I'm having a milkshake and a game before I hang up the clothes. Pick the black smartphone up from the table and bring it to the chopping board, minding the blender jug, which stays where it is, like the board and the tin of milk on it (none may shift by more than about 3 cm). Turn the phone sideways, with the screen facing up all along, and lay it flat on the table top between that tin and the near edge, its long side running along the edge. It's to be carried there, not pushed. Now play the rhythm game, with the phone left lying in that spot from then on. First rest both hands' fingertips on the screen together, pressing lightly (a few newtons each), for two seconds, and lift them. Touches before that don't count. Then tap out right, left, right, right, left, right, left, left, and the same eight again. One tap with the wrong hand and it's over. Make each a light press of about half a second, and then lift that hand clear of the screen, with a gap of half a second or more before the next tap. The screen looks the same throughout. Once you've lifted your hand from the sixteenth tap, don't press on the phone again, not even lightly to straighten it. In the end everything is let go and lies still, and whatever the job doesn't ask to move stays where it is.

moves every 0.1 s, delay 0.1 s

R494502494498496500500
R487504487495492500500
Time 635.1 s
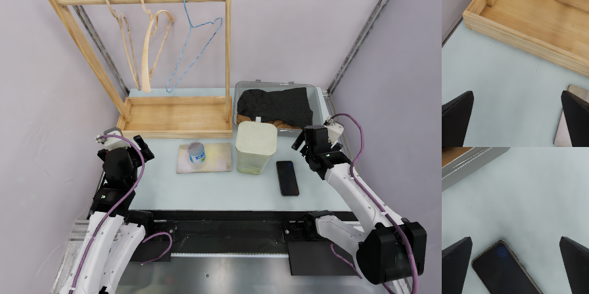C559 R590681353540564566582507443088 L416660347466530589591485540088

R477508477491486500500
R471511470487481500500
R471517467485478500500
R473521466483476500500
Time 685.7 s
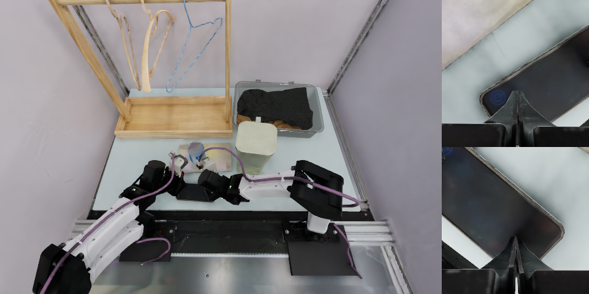C559 R482710322453579540580519557000 L461705329551568553582482445000

R474480509505500514500
R481485507504500511500
R489491504503500506500 L494509486493500503500
R493495503502500504500 L489519473485501506500
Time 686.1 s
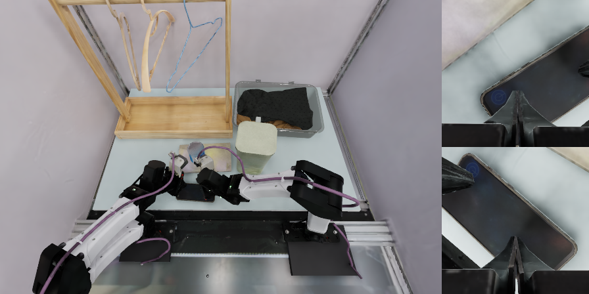C559 R476706324446572542578525558000 L461705329550568553582483445000

R495497502 L484527464481500508500
R497497502 L481531460479500510500
R498498501 L483526467483500509500
L485522472486499508500
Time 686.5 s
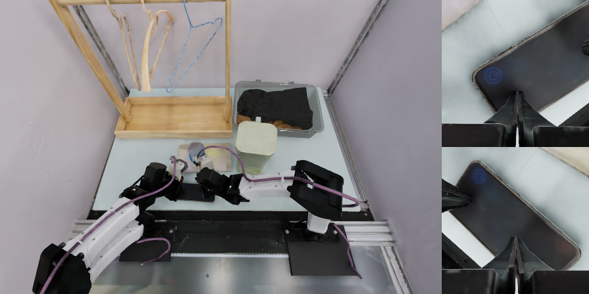C559 R475705325444571543577526558000 L458710322546576545583480447000

L487519477488500506500
L488519476488500506500
R501502500 L495509488494501502500
R501502500 L502498499500501499500
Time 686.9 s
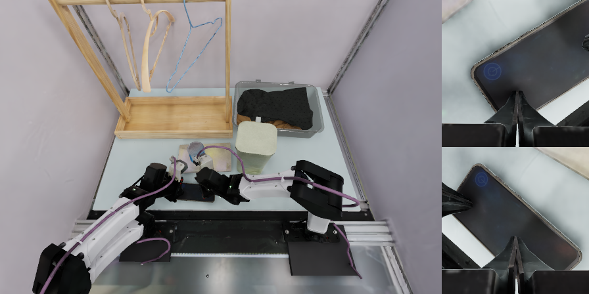C559 R475704325443570544577527558000 L458710322546577544583480448000

R501502500 L506489513507501496500
R501502500 L511479526515500493500
R501502499 L511480525514500494500
R501502499 L508484519511501495500
R501502499 L499501497498501500500
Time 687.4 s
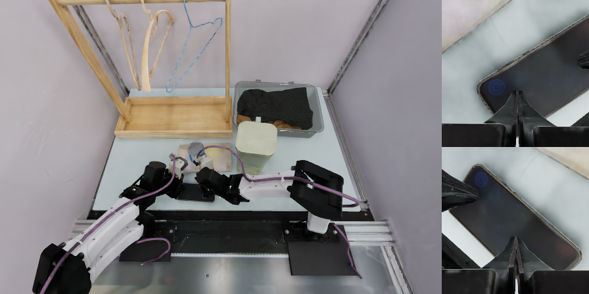C559 R475704325443570544577527558000 L460707327549571551582482446000

R502502500 L492514479489501504500
R501502500 L486523468483500507500
R501502500 L482529462480500509500
R501502499 L483526467483500508500
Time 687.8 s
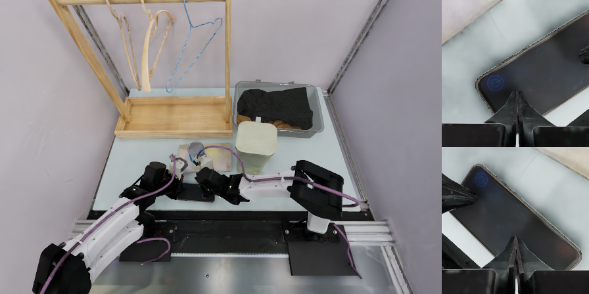C559 R475704325443570544577527558000 L458709324547575547583481447000

R501502499 L485522472486500507500
R501502499 L488520476488500506500
R501502500 L488519476488500506500
R501502500 L495509487494501503500
R501502500 L501498499500501499500
R501502499 L506489513507501496500
R501502500 L511479526515500493500
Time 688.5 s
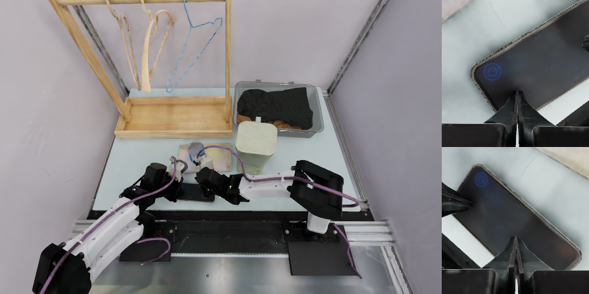C559 R475704325443570544577527558000 L458710322546577544583480448000

R501502499 L510480525514500494500
L508484519511501495500
L504491510505501497500
L502494505503501498500
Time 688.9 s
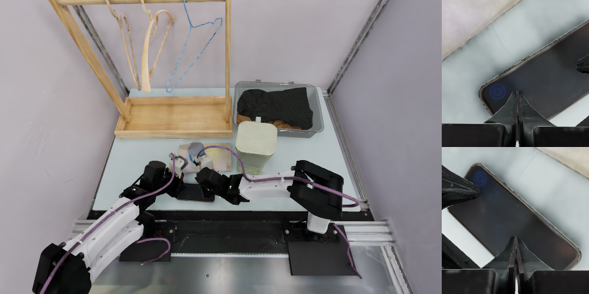C559 R475704325443570544577526558000 L460706328549570552582482446000

L502496503
L502496502
L502497501
L502497500
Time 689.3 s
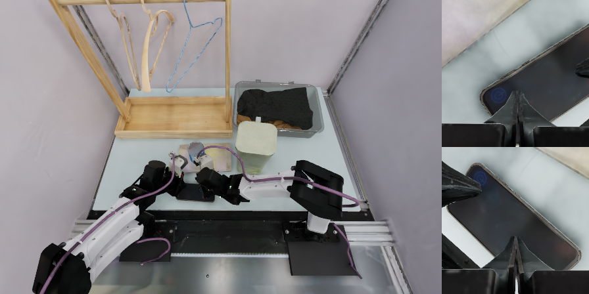C559 R475704325443570544577526558000 L460706328550569553582482446000

L501498500
hold
hold
hold
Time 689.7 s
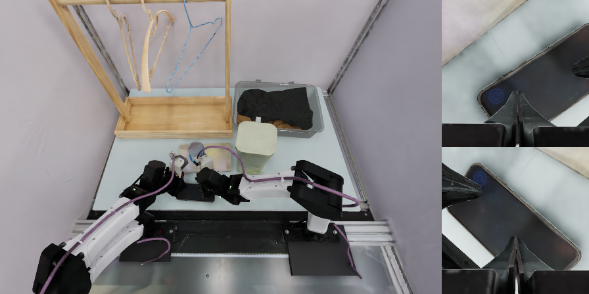C559 R475704325443570544577526558000 L461705328551568552581481445000

hold
R503490500 L497490500
R507481499 L494481499
R515466494500500500539 L485467493500499501539
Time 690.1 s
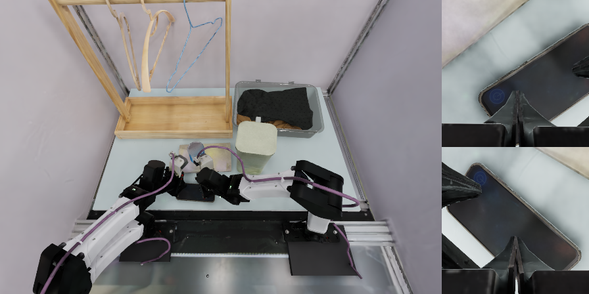C559 R475705325444570543577526558000 L461704329551568553581482445000

R521450488500500501539 L478460484498500501539
R524445484500500502540 L474467475496501502540
R527452481500500501536 L475478468492503502536
R526471481499500498540 L481494464489504503540
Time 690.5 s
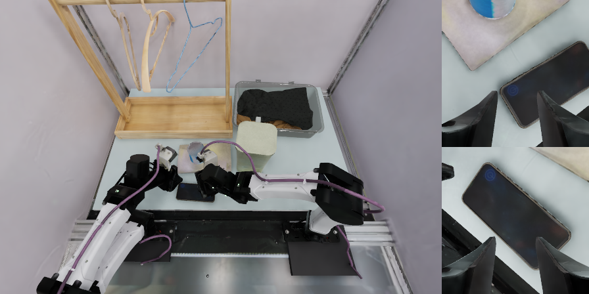C559 R479691323442568544576528558047 L454687331550561561583486447046

R524486483498500496534 L487501465488505502535
R518496489498501495514 L495504472491506501514
R513499493498501497505 L499505479493505500506
R508498496 L502506484494504500500
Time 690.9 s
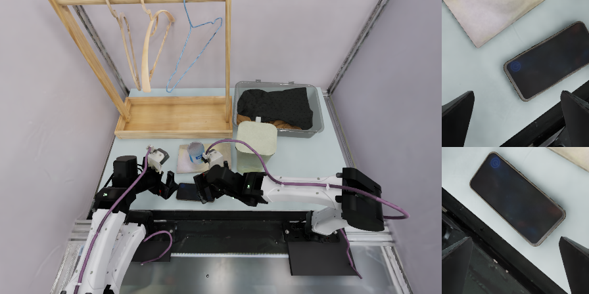C559 R484686319442569544577527559087 L449685325549566557583485447086

R506496497 L503505488495503499500
R504494497 L502504491496502499500
R504493497 L502503492497502499500
R503494498 L502502494497501500500
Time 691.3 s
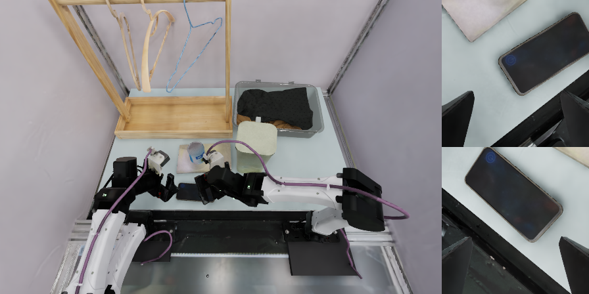C559 R485687319444570543577526558087 L449686322550567554582483445087

R502496498 L501502496
L501501498
R500502499
hold
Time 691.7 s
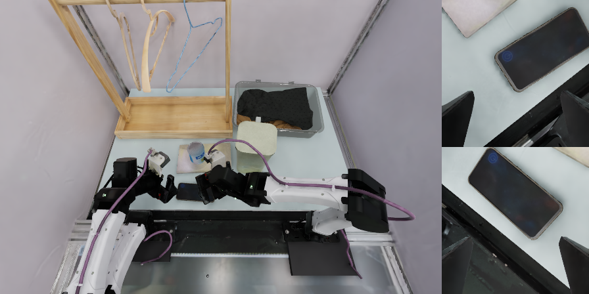C559 R486685318443570544577527558087 L449686321551568553581482445087

hold
hold
hold
hold
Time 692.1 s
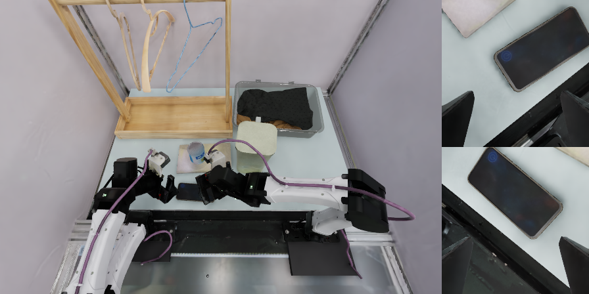C559 R486685318443570543577527558087 L450686321551568552581482444087

hold
L498500501
hold
hold
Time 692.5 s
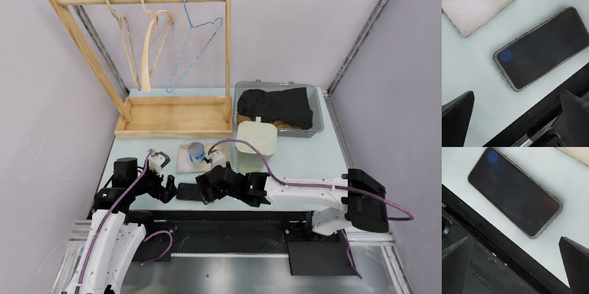C559 R486685318443570543577527558087 L450686321551568553581482445087

hold
hold
hold
hold
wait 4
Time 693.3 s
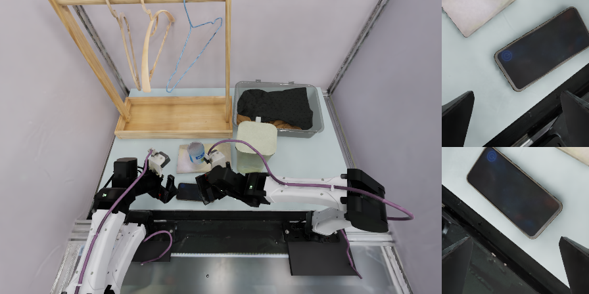C559 R486686318443570543577527558087 L450686321551568553581482445087

done
